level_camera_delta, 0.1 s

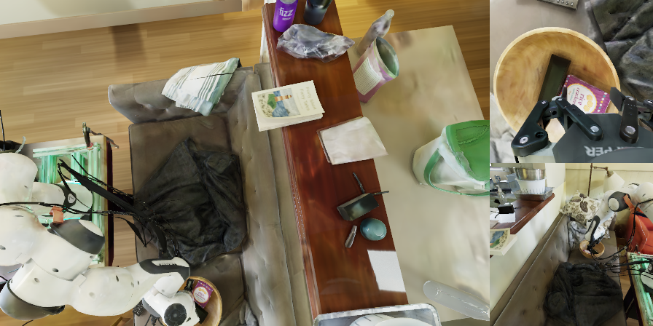R -258 1190 -349, -11 99 -11, 26 13 96, 73. Camera 1354, 0 98 21, 100 0 0

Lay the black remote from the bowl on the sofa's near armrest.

R498519440508527491500
